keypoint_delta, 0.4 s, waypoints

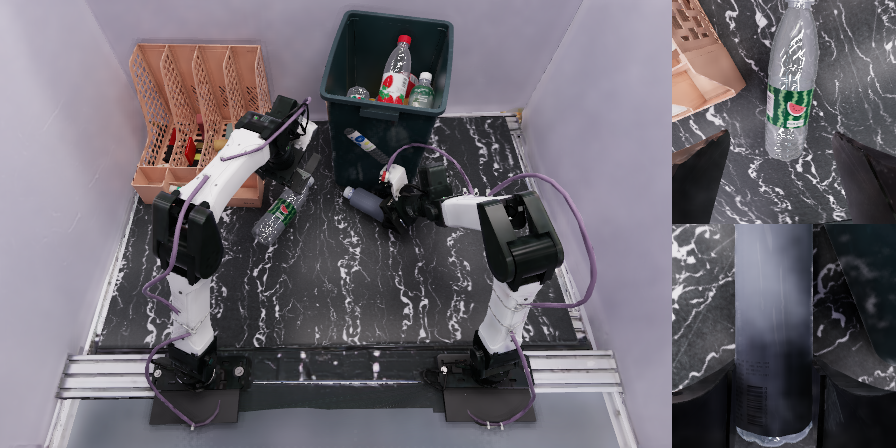R 136 921 572, -64 64 42, 55 1 84, 46. L -134 793 590, 4 92 39, 89 15 -44, 88. Camera 947, 0 86 51, 100 0 0

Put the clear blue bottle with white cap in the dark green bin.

R510457474539521521490524443 L511547505481512473487498496
